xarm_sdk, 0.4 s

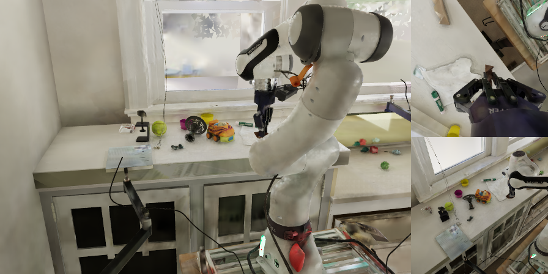R 367 -68 68, -1 0 -100, -71 71 0, 21. Camera -773 439 523, 91 -23 -36, -24 -97 0
arm.set_servo_cartesian([366.8, -68.4, 67.5, 179.8, -0.6, -134.9])
arm.set_gripper_position(206)

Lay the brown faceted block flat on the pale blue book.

arm.set_servo_cartesian([372.7, -43.0, 86.5, 180.0, 0.0, -138.4])
arm.set_gripper_position(4)
